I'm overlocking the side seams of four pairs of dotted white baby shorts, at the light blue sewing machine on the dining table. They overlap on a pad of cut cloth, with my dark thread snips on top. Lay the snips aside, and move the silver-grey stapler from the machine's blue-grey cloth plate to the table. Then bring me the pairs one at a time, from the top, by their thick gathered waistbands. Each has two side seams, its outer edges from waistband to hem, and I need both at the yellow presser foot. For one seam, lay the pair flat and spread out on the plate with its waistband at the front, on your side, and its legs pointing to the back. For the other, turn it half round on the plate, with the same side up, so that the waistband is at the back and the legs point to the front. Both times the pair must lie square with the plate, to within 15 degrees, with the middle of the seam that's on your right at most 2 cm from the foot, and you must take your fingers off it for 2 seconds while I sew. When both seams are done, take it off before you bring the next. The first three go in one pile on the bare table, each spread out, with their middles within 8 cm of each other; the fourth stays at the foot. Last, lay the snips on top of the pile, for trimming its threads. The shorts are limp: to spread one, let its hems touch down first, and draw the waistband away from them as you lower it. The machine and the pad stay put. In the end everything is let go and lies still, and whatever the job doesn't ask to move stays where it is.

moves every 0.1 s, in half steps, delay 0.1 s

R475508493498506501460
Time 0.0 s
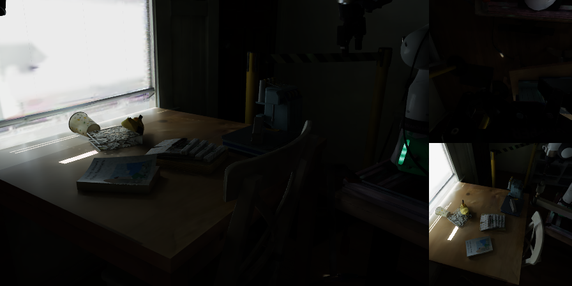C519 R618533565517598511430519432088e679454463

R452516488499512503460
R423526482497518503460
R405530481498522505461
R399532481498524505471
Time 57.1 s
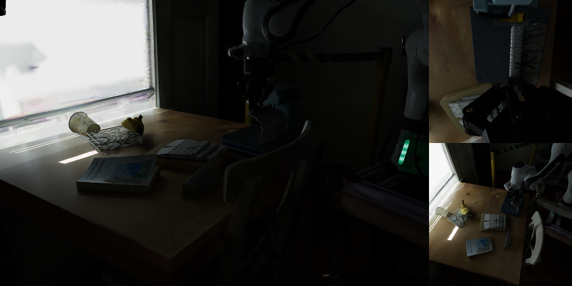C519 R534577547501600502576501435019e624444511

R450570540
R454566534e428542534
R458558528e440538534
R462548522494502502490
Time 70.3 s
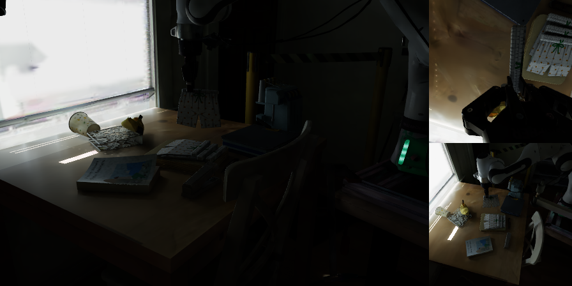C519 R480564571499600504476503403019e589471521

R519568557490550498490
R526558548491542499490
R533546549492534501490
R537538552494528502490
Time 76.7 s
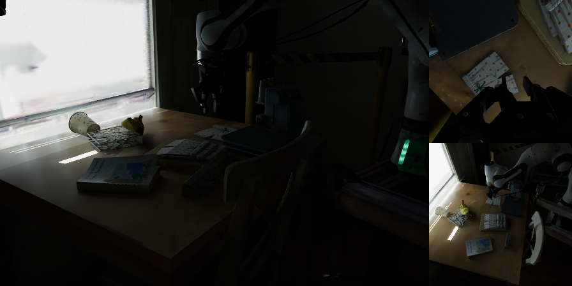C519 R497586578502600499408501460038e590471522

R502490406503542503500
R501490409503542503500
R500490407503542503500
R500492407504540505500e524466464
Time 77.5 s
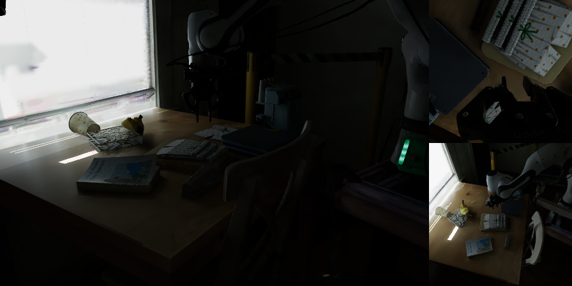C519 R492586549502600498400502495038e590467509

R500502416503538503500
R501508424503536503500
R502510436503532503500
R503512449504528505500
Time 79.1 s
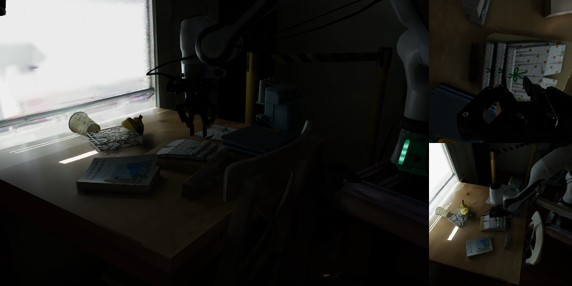C519 R489590524502600499404502527038e590467500

R502504506502506504500
R502506506503506503500
R503504503503506503500
R504504500
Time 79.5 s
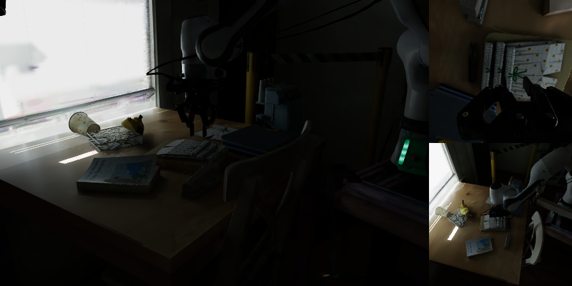C519 R489590525501600499404501529038e590467499

hold
hold
R503496501
R501494502
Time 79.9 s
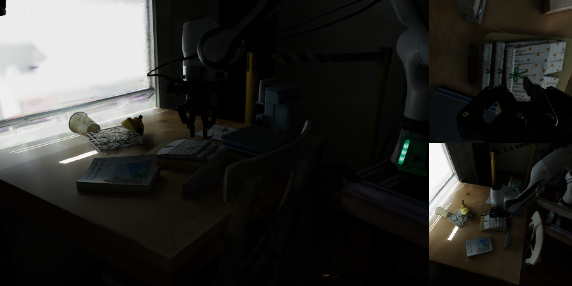C519 R489591525500600500405500531038e590467499

R503494501
R502494499
R502494499
R502494499
R502496499
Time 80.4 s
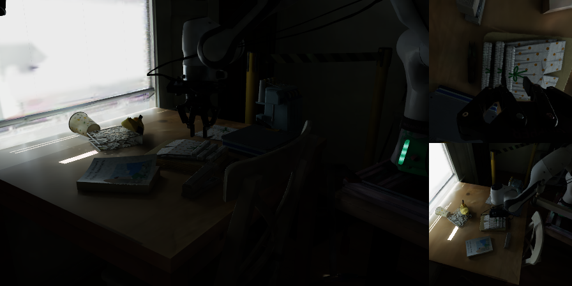C519 R489591525500600500405500531038e590467499

hold
hold
R504500498
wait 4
R504516500500502500500
R506528500500504500500
R506530498
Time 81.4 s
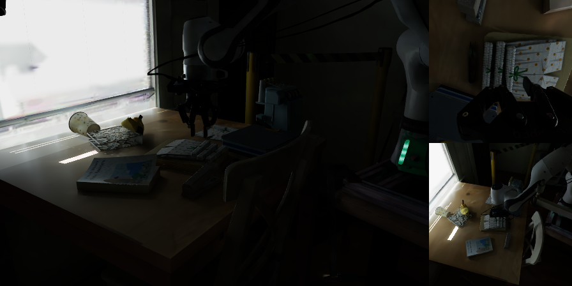C519 R490591525500600500405500531038e590467499

R499534498499506503500
R495536498499506503500
R491536499499506503500
R487534501499506503500
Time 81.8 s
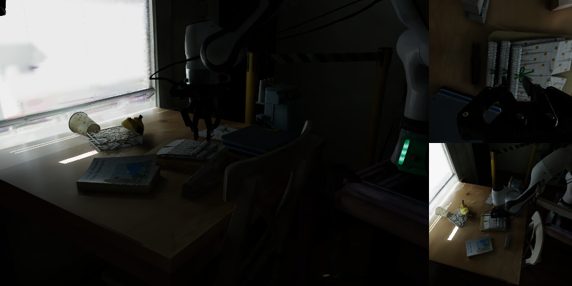C519 R492594525501600500405501532038e590467499

R484534502
R484534502
R481536501
R481536501
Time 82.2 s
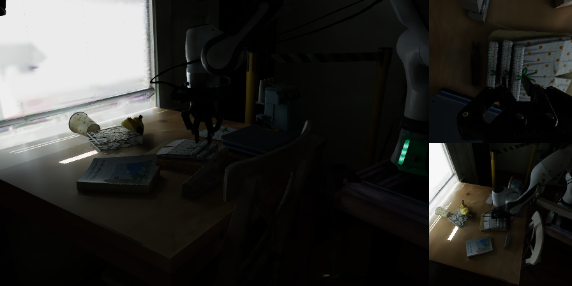C519 R493596525502600501405502532038e589468499

R481532501498504505500
R481526501498504505500
R481522501498504505500
R483518501
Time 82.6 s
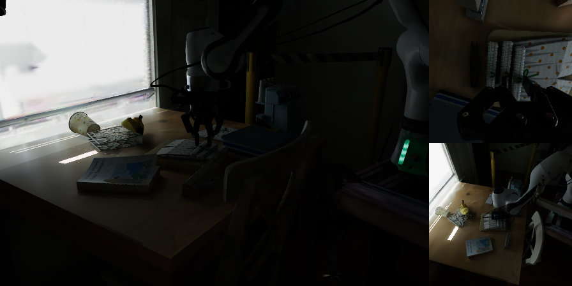C519 R493598524502600501405501532038e588469498

R484518502
R484518502
R486516502
R488512503
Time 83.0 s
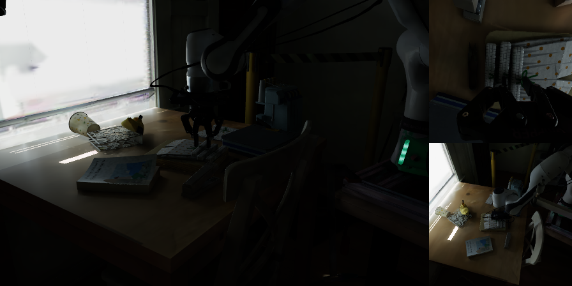C519 R492599524500600501406500534038e588469498

R490506502
R490504502
R494504500
R496504502
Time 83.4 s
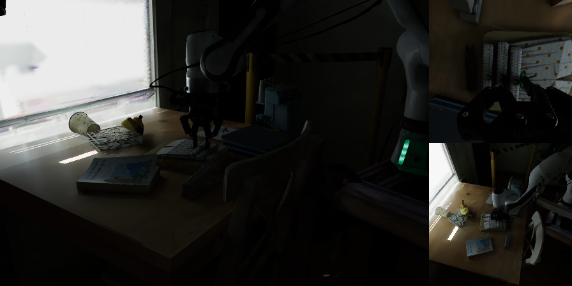C519 R491600525499600500406499535038e587470499

R498504501
R500504500
R502504499
R504504498
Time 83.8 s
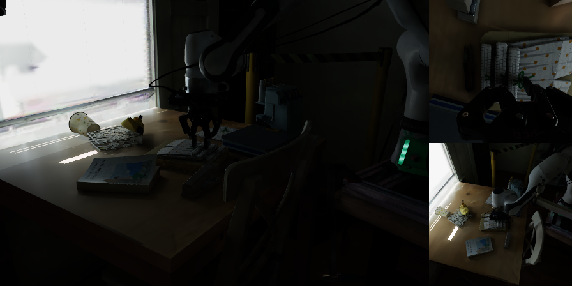C519 R490600525499600500406499535038e587470499

R504504498
R504504498
R504504498
R504504498499498498462
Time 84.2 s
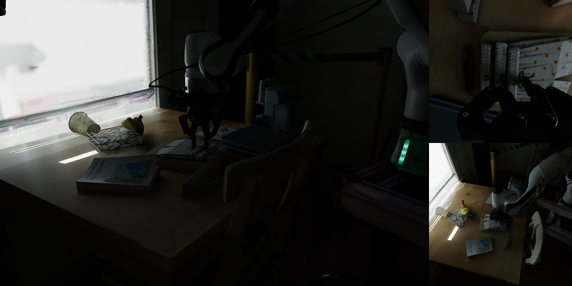C519 R490600525499600500406499534038e587470499

R504502498499498498462
R506504500499498498466
R506502500499500498476
R506500500499500498482
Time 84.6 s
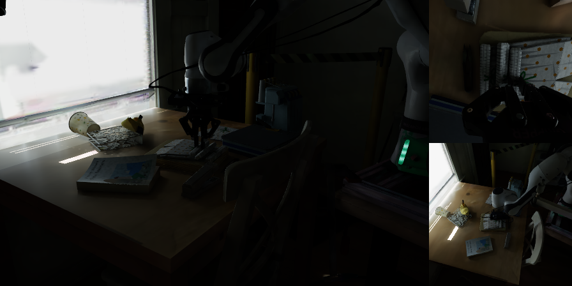C519 R490600525499600500406499534019e587471499

R506500500499500498482
R506500500499500498482
R506500500
R506500500
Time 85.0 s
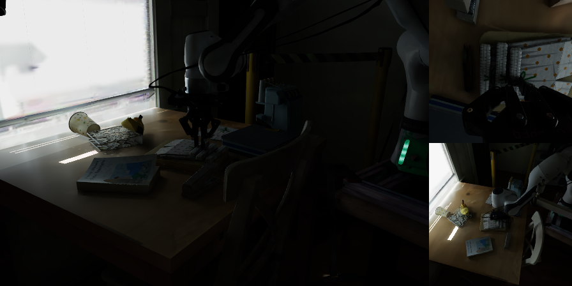C519 R490600525499600500406499534018e587471499

R506500500
R506500500
R506500500
R500472500
R494446502
R485400506499504498490
R474354511502508499490
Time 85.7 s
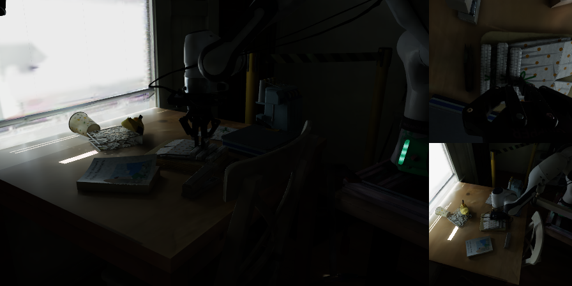C519 R490599525500600500406500534018e587470499

R473320518502512499490
R483350516503512501490
R490350517504514500490
R520372542506518500490
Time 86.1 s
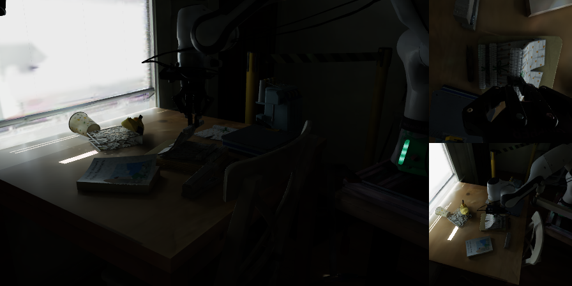C519 R485581527500600498407500537018e591466500

R543380567506524498490
R565410577506524498490
R579436580506522498490
R589460573504520498490
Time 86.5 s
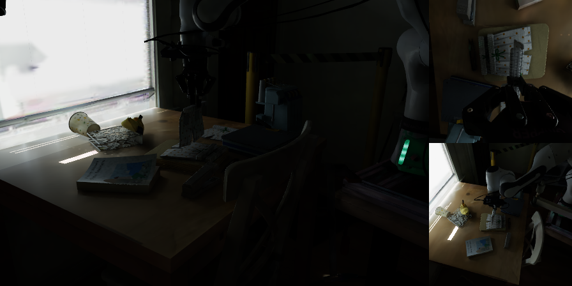C519 R488568536500600498411500545018e595461502

R577474550504516498490
R576476548503516501490
R574476552503516503490
R577476561504518505490
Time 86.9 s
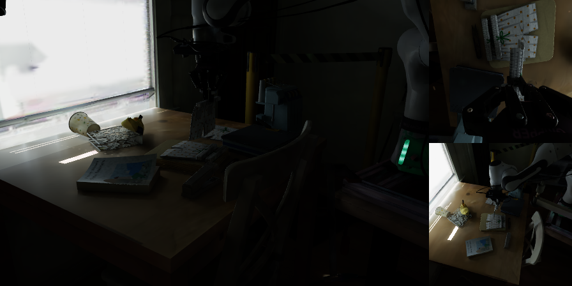C519 R498567545502600498414503552018e600457505

R565476551504516505490
R567476552505516507490
R570476553507516506490
R577478559507516506490
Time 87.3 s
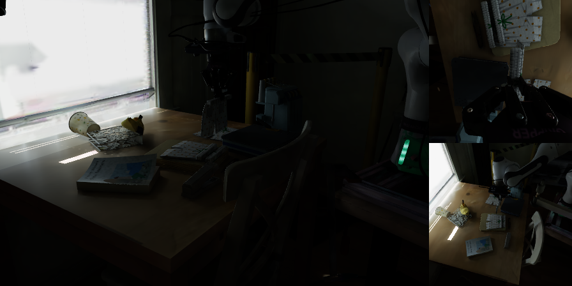C519 R507567554502600498418503557018e605454507

R565478547504514505490
R574484528504514505490
R582490509505512507490
R577492498505510507490
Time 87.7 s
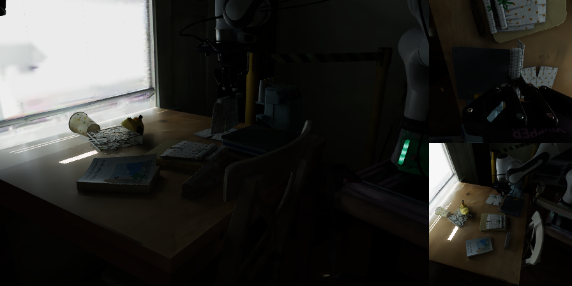C519 R516567561503600498422503562018e609451509

R582498479505508507490
R584502463503506507490
R574500458503504507490
R571512453503504507490
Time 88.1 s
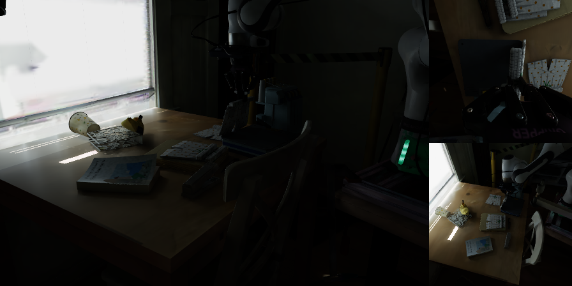C519 R527571560503600499424503565019e616447510

R571522451503504507490
R568528454503504507490
R564538456503504507490
R560546456503502507490
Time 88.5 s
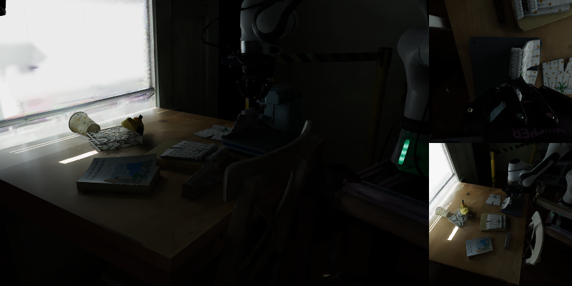C519 R536577554503600499424503565019e622445510

R555550455503502507490
R550552458503502507490
R542546461503502507490
R532540467503504507490
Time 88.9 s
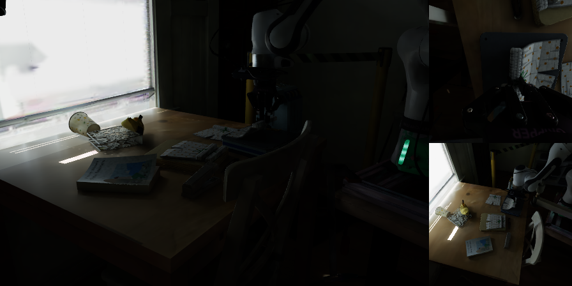C519 R545587549503600499424503565019e623444509

R520526474501504508490
R511520480501504508490
R509518485502502506490
R506516489502502506490
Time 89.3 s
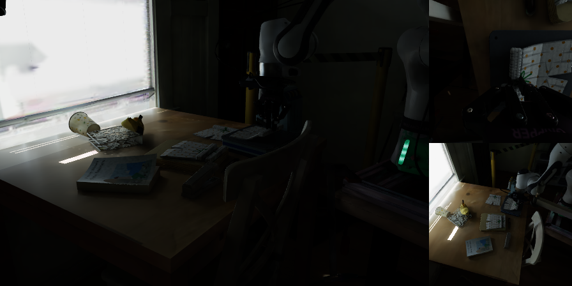C519 R550592546503600499425502566019e622444509

R505514491502500506490
R501510493502500506490
R503506497502500506490
R504504498503500507490
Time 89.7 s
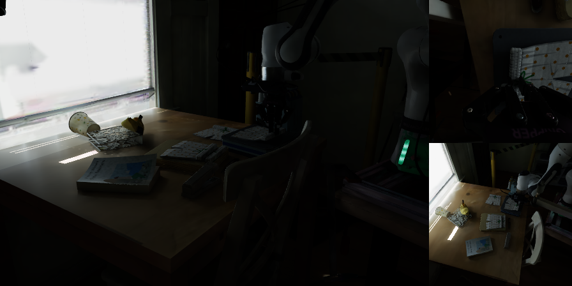C519 R552595545503600499425503566019e621445509

R507504501503498507490
R510504502500500506490
R507502501
R505500502
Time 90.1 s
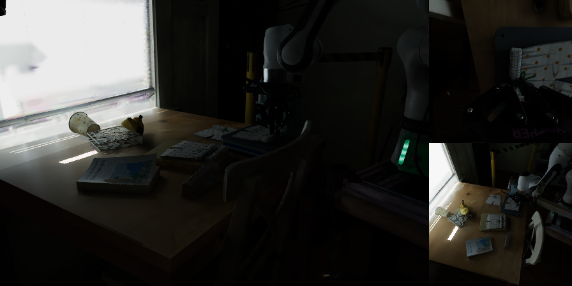C519 R553596545502600499424502565018e620445508

R504498505
R504498505
R504498505
R504496505
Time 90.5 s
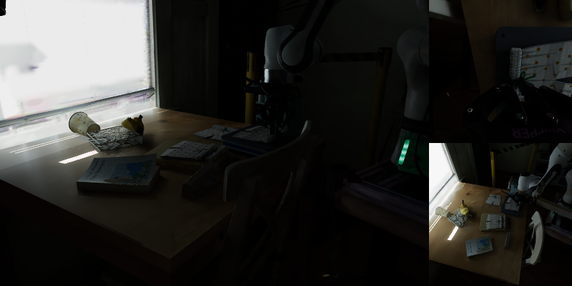C519 R553597545501600500424501565018e620445508

R504496505
R504494505
R504494505
R504494505
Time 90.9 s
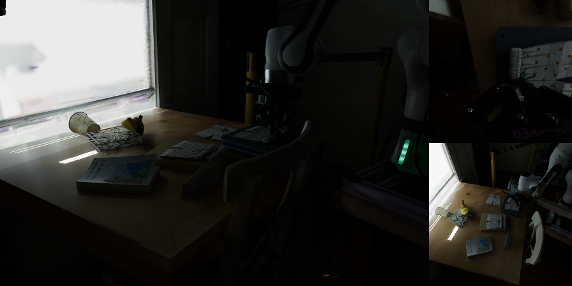C519 R553597545501600500424500565018e620445508

R504494505501502502520
R503494503501502502520
R503492503501502502520
R497490499501500502511
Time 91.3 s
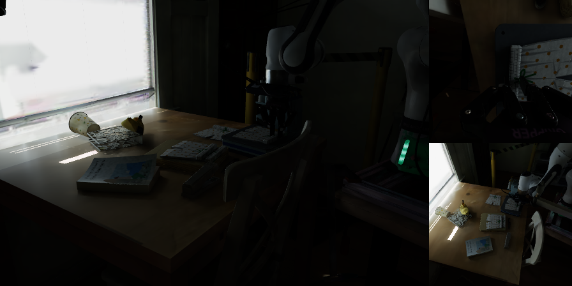C519 R554597546501600500425500566032e621445509

R497466499
R502446504
R511448511
R518456508
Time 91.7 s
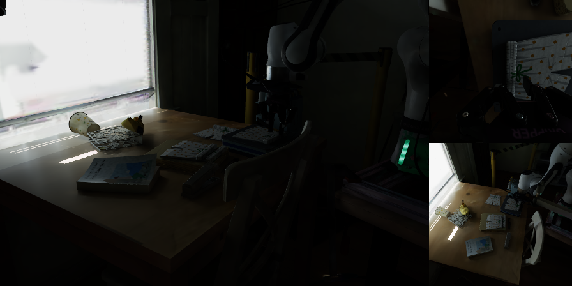C519 R554594548499600502425498566039e624444510

R521470504
R520482502496498495500
R519488503498498494500
R517490504498498494500
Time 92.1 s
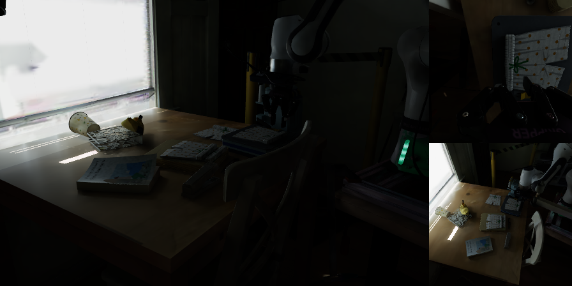C519 R556589550497600501425497566039e630442511

R518490508498498494500
R516490506498498494500
R512490504498498494500
R508492499
